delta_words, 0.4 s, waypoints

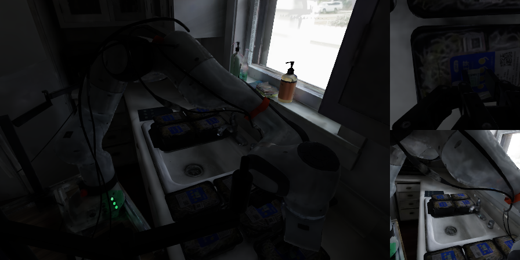R 260 577 318, 12 99 6, 92 -13 38, 27. Camera 673, 0 53 85, 100 0 0

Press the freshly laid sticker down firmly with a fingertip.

R right 1 up 10 ccw 1 close 27
